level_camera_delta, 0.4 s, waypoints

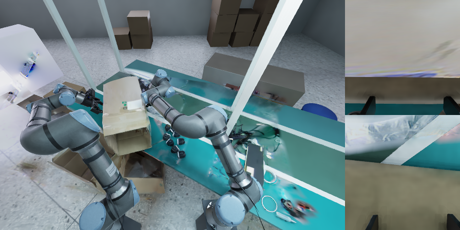R -227 812 851, -49 87 0, 31 17 -94, 88. L -525 790 762, 58 79 20, 32 0 -95, 88. Camera 989, 0 75 66, 100 1 0

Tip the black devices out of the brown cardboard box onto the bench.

R492505496499500500500 L502507504499501499500
